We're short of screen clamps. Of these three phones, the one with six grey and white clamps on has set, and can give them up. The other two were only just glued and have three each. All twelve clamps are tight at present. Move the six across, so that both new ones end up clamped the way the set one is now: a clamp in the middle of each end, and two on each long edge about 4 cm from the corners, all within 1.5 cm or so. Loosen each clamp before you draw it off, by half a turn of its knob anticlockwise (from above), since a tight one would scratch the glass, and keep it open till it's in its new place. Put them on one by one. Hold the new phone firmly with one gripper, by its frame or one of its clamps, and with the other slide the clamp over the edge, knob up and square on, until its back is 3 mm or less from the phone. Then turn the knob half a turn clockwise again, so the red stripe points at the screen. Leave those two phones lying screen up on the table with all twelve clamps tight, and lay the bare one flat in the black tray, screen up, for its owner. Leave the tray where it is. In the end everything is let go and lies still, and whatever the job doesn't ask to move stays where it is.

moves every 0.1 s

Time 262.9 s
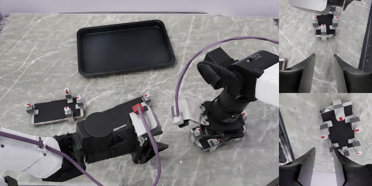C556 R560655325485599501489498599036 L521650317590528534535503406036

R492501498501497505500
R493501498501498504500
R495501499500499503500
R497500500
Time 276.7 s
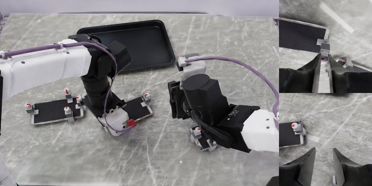C556 R534657350475549584595497530036 L480663338507599491424500435014

L503510506502433503500
L503510507502422503500
L503510508502415503500
L502510508503411503500
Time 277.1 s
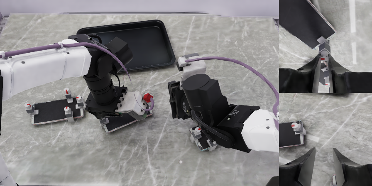C556 R534657350475549584595497530036 L482663340509600497481499402014

L501510508503409503500
L500510507503408502500
L499510506503407502500
L498510505503406502500
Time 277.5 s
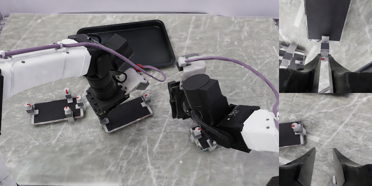C556 R534657350475549584595497530036 L482663343504600505558502419014

L497510504503405502500
L496510504503406502500
L495510503503407503500
L495510503503414503500
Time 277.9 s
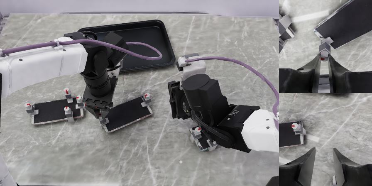C556 R534657350475549584595497530036 L480663345499600507599502487014

L494510503503421503500
L493510502502438504500
L493510501501453505500
L495507501501470505500
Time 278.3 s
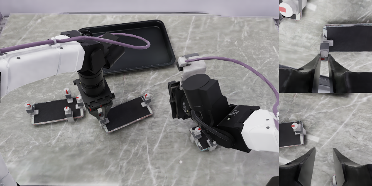C556 R534657350475549584595497530036 L478663346495600505591503542014

L496504502501482505500
L499501505502490503500
L503498508504494501500
R499499501501500501500 L501498507504496501527
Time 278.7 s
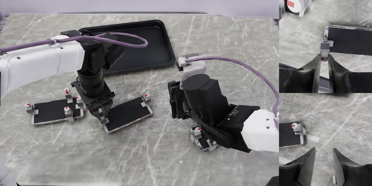C556 R534657350475549584595497530036 L478663346494600504586503550016

R499499501 L498498505504496500527
R493495503503498503500 L498498506504498500522
R488493506504497504500 L499498506505499500500
R473501508503494503500 L502499508506502499500
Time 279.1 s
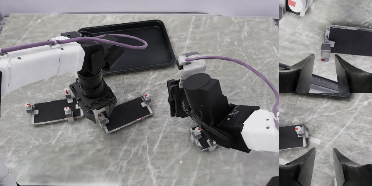C556 R532655351473545585595499531036 L478664345494600504586503551040

R461512509501492501500 L504501510506505499500
R452524509499490498500 L503505508506508500500
R452530508497490496500 L502508507505509500500
R466522507499493497500 L500510504503508501494
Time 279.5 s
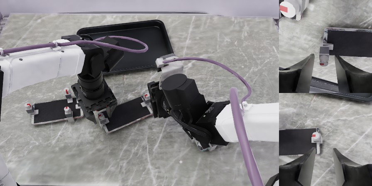C556 R519661353466548581592499539036 L478666345495600505589502546040

R479512506500496498500 L499509504503506501494
R492505504 L500505505503505501495
R497503502 L501503505503503501500
R499505502 L501501505503502501500
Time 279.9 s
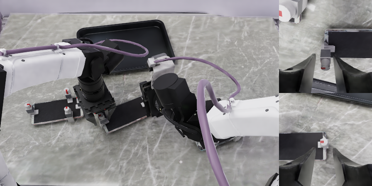C556 R515662354464547581591500541036 L478668345495600505591502542035

R500507501500499497500 L501500505503501501500
R501507501500499497500 L501500505503501501500
R501507501500499497500 L501500505503500501500
R501507500500499497500 L500500505
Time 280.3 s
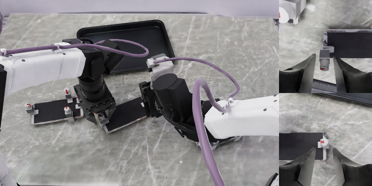C556 R515663354464547580591499542036 L478668346496600506591501542035

R501505500 L499500504
R501502500 L499500504
L498500503
L498500502
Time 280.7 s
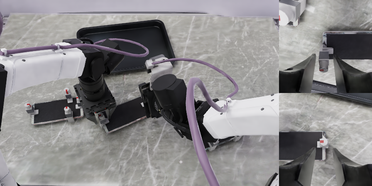C556 R515663355464548580591497542036 L478668346495600507591502542035

hold
hold
hold
hold
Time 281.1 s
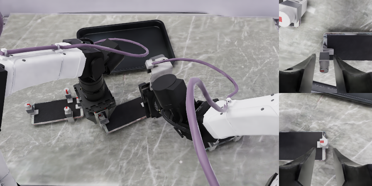C556 R515663355464548580591497542036 L478668347494600508591502542035

R498501503500500501500
R495502506501500502500
R493508508
R493512510
R493513511500499500500
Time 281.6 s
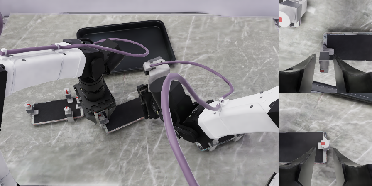C556 R514667355464548580590497543036 L478668347494600508591502542035

R494511512
R496507512
R498504511501501501500
R500501508
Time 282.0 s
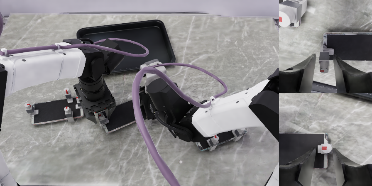C556 R512671357463549579590497544036 L478668347494600508591502542035

R500498507
R501497506
R501498505
R501498505
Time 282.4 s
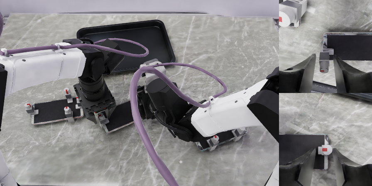C556 R512671357463548579590497544036 L478668347494600508591502542035

R502498505
R502499505
R502500503
hold
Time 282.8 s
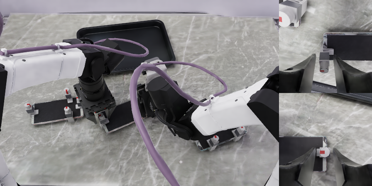C556 R512671359464548580590497543036 L478668347494600508591502542035

hold
hold
hold
R501500500500500500464 L501499500500498500466
R502500501500500500464 L500500500500497499466
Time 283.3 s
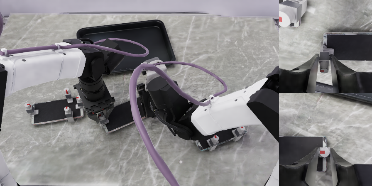C556 R513671359464548580590497543021 L478668347494600508591502542020

R499500500499500502477 L500500500500497499478
R495500497498498504484 L501500500500497499483
R498499499497499505484 L499500498500498500483
R501498500497500506484 L498500497499498501483
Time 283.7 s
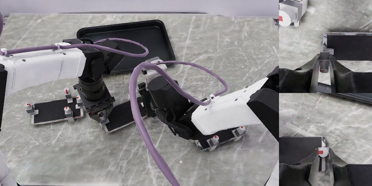C556 R513671359463548580590497543017 L478668347494600508590502543018

R501499500497500506490 L499498499
R501499499497501505490 L500497501500500501490
R500499498498501504490 L495497499
R501499498498501504490 L491497497
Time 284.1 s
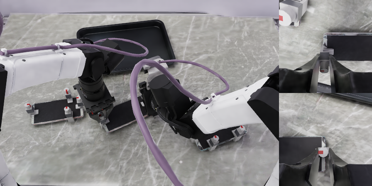C556 R513671360462548579590499543017 L478668347494600508590502544018

R501499498498501504490 L484497493
R501499498498501504490 L478497489
R503499499499502502490 L475498487
R505499500500503500490 L476498489500500501490
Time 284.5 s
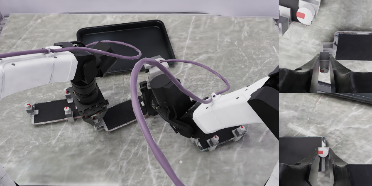C556 R513671360462548579590501543017 L473668344494600507589502545018

R503500498501501497490 L482498492
R500501497502500496490 L487497494
R500501497502500496490 L492497497
R500501497502500496490 L495497498
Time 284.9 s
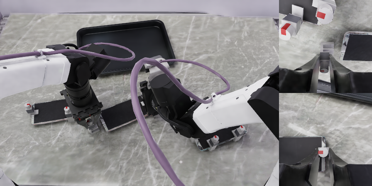C556 R513671360462548579591501542017 L470668342493600506589503546018

R502501498502500496490 L496498499
R502500498502500496490 L496498499
R502501498502500496490 L496498499
R501501498502500496490 L497497500
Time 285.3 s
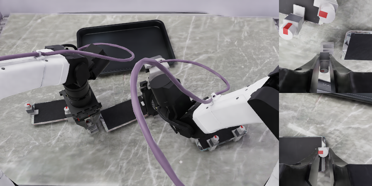C556 R513671360463548580591500542018 L469668341493600507589503545018

R501501498502500496490 L498498501
R501501498501500497490
hold
hold
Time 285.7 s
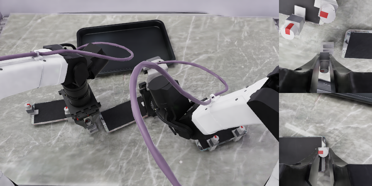C556 R513671359464548580591497542018 L469667342493600507590503544018

hold
hold
R500500500500500500520 L496499495497500502490
R500500500500500500520 L493497489495500503490
R500501499500500500518 L492485487494499504490
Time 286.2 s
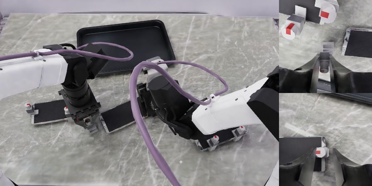C556 R513671359464548580591497542035 L468667341493600506590504544018

R501501499 L492473486494498504490
R504504497498500498500 L493457493497489501490
R507506494497501497500 L496446501502480499490
R508498488497500496500 L479451501504464498490
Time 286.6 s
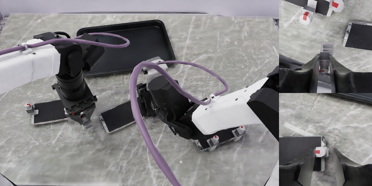C556 R513671359465548580591497542036 L467659340492600505587505548018

R510489481497498497500 L461461496503452498490
R507480480497496498500 L450477489499447499490
R505474482498495498500 L449488485497446500490
R500483476495487495500 L454498480495447501490
